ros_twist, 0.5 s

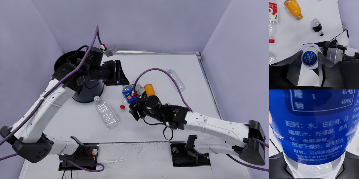R 187 -1 194, 56 67 -49, 74 -67 -6, 54. L 247 43 340, 42 -68 -60, -33 -73 59, 29. Camera -110 9 856, 52 -2 -85, -2 -100 1

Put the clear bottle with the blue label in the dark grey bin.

right_twist: {linear: {x: 0.001, y: -0.002, z: 0.001}, angular: {x: 0.01, y: 0.00, z: -0.01}}
right_gripper: {position: 0.013}
left_twist: {linear: {x: -0.002, y: -0.001, z: 0.000}, angular: {x: -0.01, y: 0.01, z: 0.01}}
left_gripper: {position: 0.000}
